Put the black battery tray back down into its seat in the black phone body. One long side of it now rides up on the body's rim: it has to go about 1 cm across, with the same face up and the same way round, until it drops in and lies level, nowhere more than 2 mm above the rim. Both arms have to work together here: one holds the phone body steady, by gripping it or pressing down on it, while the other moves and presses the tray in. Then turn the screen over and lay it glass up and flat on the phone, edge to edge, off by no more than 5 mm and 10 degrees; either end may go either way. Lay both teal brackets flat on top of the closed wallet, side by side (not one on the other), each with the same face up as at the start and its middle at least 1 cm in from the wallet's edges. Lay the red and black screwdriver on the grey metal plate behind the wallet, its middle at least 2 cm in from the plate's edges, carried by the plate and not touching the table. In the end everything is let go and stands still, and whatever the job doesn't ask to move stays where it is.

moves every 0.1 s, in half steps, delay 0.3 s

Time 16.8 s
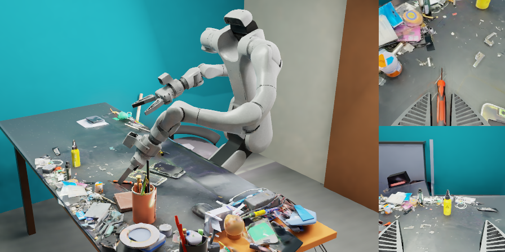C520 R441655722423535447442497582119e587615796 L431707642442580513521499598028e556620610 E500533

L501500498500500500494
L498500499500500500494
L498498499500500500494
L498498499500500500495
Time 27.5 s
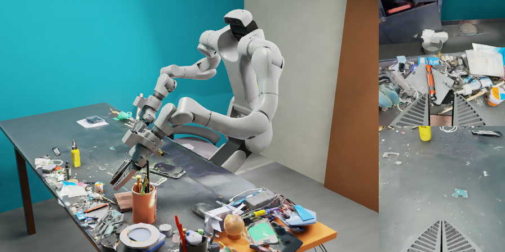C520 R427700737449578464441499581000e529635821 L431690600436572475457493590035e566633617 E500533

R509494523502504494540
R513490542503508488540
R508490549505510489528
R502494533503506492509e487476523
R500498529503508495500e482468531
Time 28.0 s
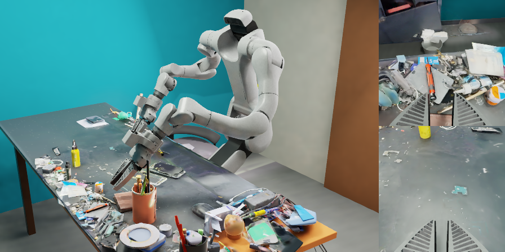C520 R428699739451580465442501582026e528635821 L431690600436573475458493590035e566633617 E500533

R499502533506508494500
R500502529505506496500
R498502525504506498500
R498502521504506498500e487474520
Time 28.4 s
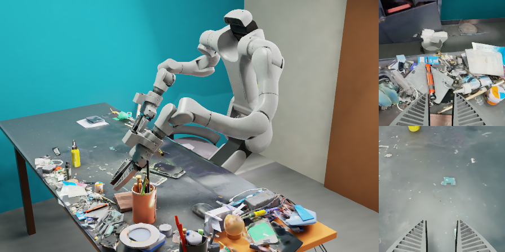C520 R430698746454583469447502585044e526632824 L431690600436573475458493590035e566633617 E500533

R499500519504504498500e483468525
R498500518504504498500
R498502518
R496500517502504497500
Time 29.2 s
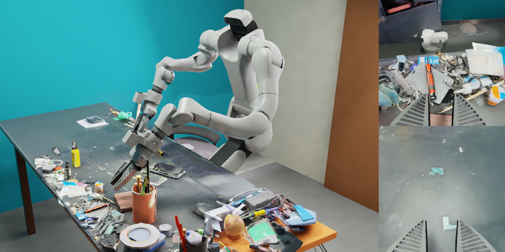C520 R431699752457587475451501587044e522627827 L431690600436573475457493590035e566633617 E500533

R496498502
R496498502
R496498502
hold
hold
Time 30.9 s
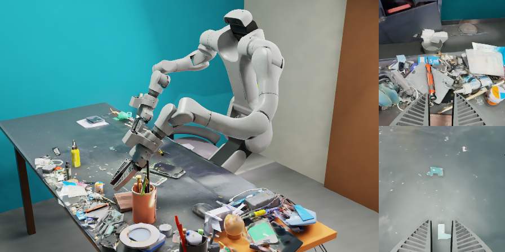C520 R426705751458587472446501584028e519625828 L431690600436573475457493590035e566633617 E500533

R498510496
R498510496
R497508498
R499508497
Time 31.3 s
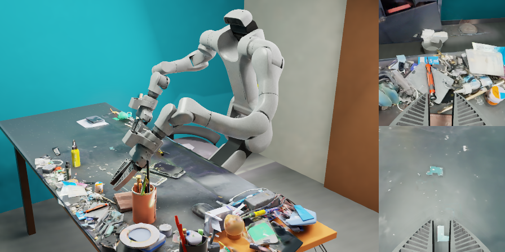C520 R426706751458587473445500584023e518626828 L431690600436573475457493590035e566633617 E500533

R499506497
hold
hold
hold
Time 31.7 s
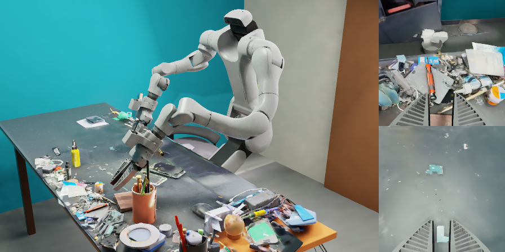C520 R425708751458587473445500584023e518626828 L431690600436573475457493590035e566633617 E500533

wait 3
R500500500500500500495
R500500500500500500495
R500502500500500500494
R500502500500500500494
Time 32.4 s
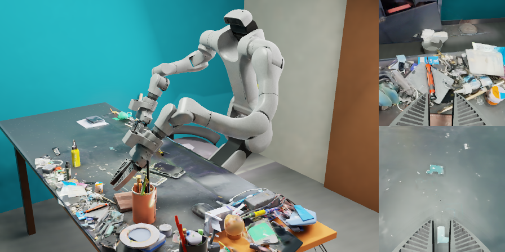C520 R425708751458587473445500583022e518626828 L431690600436573475457493590035e566633617 E500533

R500502500500500500494
R500502500500500500495
R500502500500500500495
R501502503500500500495
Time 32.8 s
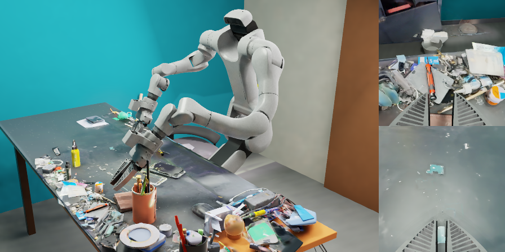C520 R425708751458587472445500583012e518626828 L431690600436573475457493590036e566633617 E500533

hold
hold
hold
R502502501500500500507
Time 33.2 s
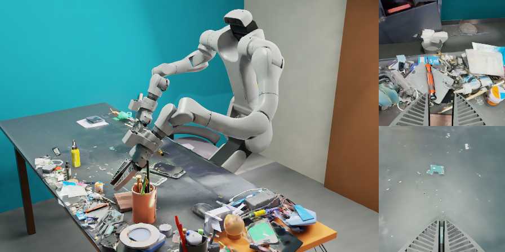C520 R425708750458586472445500583005e518626828 L431690600436573475457493590036e566633617 E500533

R502502501500500500509
hold
hold
hold
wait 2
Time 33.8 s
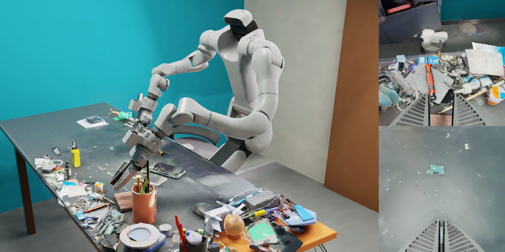C520 R425708750458586472445500583005e518626828 L431690600436573475458493590036e566633617 E500533

R502500501
R502498501
R502496501
R502494501
R502494501
R503496499
R504498498
R504498498
R504498498
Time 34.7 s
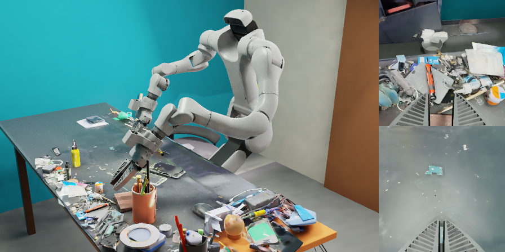C520 R425708751458586473445500584005e518626828 L431690600436573475458493590036e566633617 E500533

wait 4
R500494500 L524500518501508503500
R500490500 L545502537499516504500
R502476475497496501500 L554504538499518504500
R505464450493492503500 L549506535499516504500
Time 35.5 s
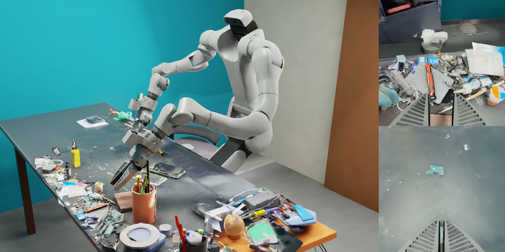C520 R425707751458586472445500583005e518626828 L432690601435572476459493591036e568633616 E500533

R501460445492490504500 L541504525499512502500
R502472439491488503500 L541504525499512502500
R502482429491486503500 L540500529501514503500
R502486429489488505500 L542504528499514502500
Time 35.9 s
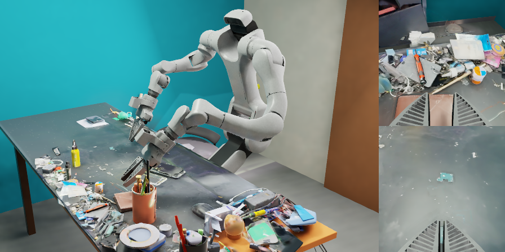C520 R426702744459585468442502581005e516626827 L441691609430570484471492595036e582632614 E500533

R498484427491488506500 L541502525498514503500
R501488423489486505500 L543502526498514503500
R497486426491486506500 L543504526499512502500
R500488428492488504500 L542504528497514501500
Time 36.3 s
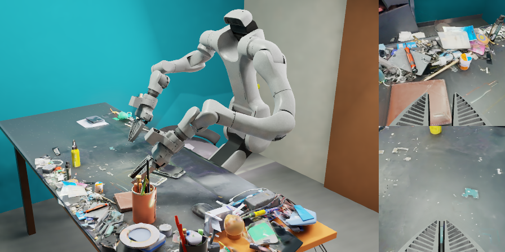C520 R428699732460583460435506576005e513627826 L448691615428569491480491598036e590629613 E500533

R497488426491488506500 L540504529497516501500
R495488429491488506500 L542502528499514502500
R496490430492488504500 L542502528499514502500
R494490426494488506500 L542506531498516499500
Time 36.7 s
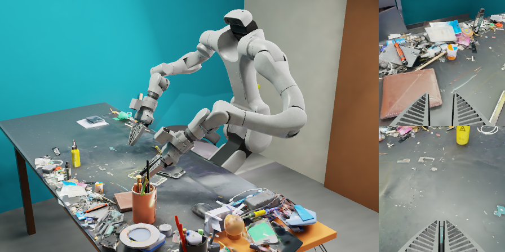C520 R430698717463579451428509569005e507628824 L456692621426567498490492599036e600624612 E500533

R493488428494488506500 L540504529498516499500
R490484428493488507500 L540502527497516501500
R491486427494488506500 L542504531497516501500
R493488428494490506500 L542506531498516499500
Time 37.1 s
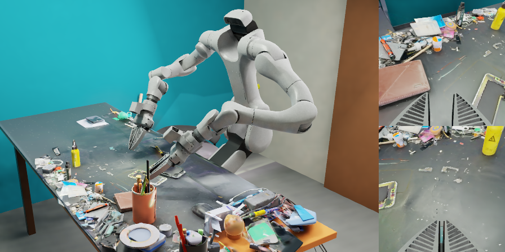C520 R433698703467576444422512561005e501631820 L464692627426567506501493600036e608618611 E500533

R490486428496490507500 L543506533498516499500
R495488425495488504500 L543504533497516501500
R491486427497488505500 L543506533498516499500e529480510
R493486428497490505500 L544510534498518499500e528488512
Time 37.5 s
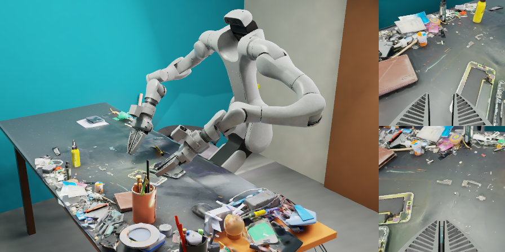C520 R434697689471573439417512554005e494634813 L471692633426566513512494599036e613610610 E500533

R495486425497490505500e476532436 L545510537501518498500
R497490426498490503500 L544510539499516497500
R502490425501488503500 L542508535497518498500e523492513
R498490424499488504500 L543508536498520499500e526500515
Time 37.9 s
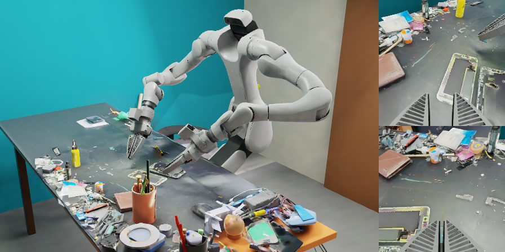C520 R435697675475572435412511547005e488639803 L479692639428566521524496597036e619605611 E500533

R494488426499490504500 L543510536501516498500
R500490428501490503500 L540508537499516497500
R501490423502490504500 L540508537498518496500
R501492426503490502500 L539508536498518499500e519506515
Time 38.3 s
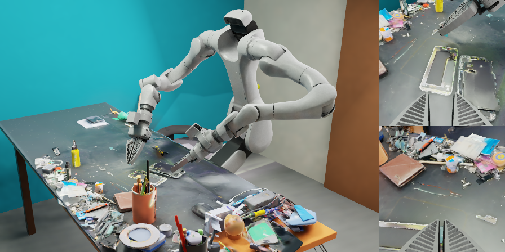C520 R437696660479572434409510539005e483643790 L487693645432567529537497593036e623602613 E500533

R500492425505490503500 L534514535498516499500e518518517
R501492423505490503500 L526516537500514500500
R502490425505492503500 L523516534498516499500
R504494426508492503500e464472421 L514510519498510499500
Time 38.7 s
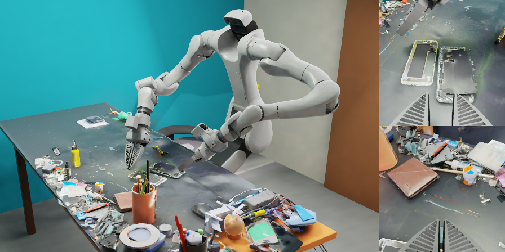C520 R439696646484574434406509533005e478644775 L495696652437569536548498588036e625600614 E500533

R505496424509490504500e461464418 L503502502e509520511
R493486423507492504500 Le512526515
R498492424509492504500 L496496499
R506500427512492503500 L497496501
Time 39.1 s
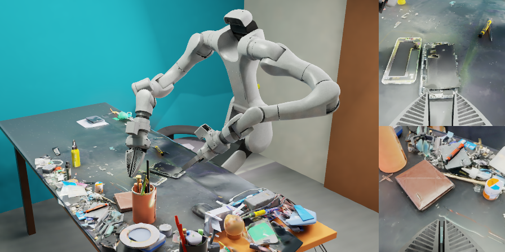C520 R442698632488577438404506527005e473642759 L499698657441570540555499583036e626601615 E500533

R505498428511492502500
R502496453506496502500e480458448
R497500464506498502500e482460459
R487502465507498504500 Le506514509
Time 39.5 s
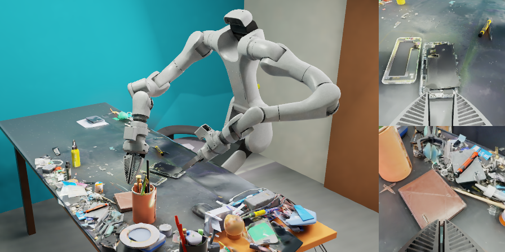C520 R443698618490582443402503522005e469635742 L499698657441570540555499583036e627603616 E500533

R496504463505496503500 Le506516509
R499504468505498503500
R497504476
R498502482503498502500e493474478
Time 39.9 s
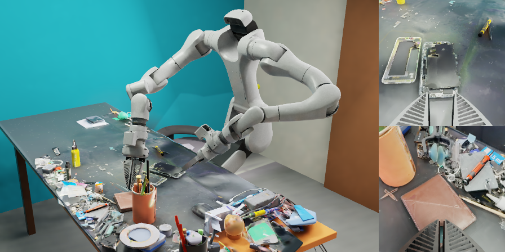C520 R444700612492585448402502519005e468628732 L499698657441570540555499583036e627604617 E500533

R495502489e486476488
R486494488
R493504493
R496510495
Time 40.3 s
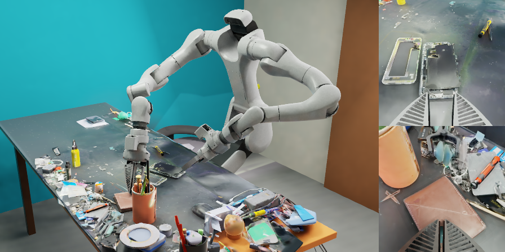C520 R446702608492586450402501518005e468625726 L499698657441570540555499583036e628605617 E500533

R494510494
R494508494502500501500
R495506497e494488494
R492500497
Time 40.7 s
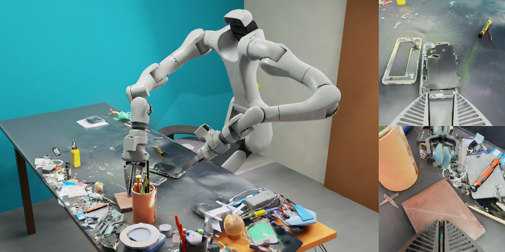C520 R445703607492586450402501518005e468623725 L499698657441570540555499583036e628605617 E500533

R491498499
R493500500
R494500501
R494500501
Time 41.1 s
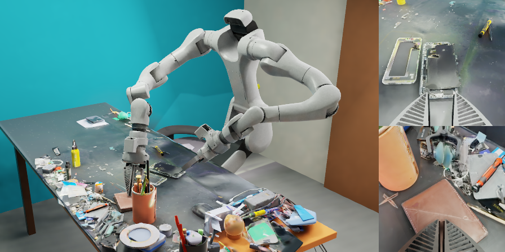C520 R445704606492587451402501517005e467622724 L499698657441570540555499583036e628605617 E500533

R494500501
hold
hold
hold
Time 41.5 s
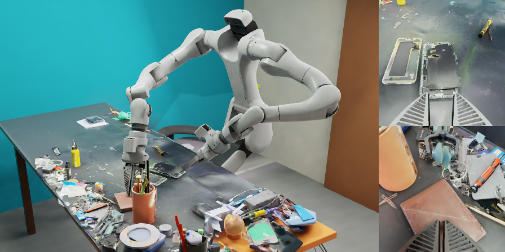C520 R445704606492587451402501518005e467622724 L499698657441570540555499583036e628605617 E500533

hold
R500500500500500500540
R500500500500500500540
R500500500502500501524
R499502502501500503506
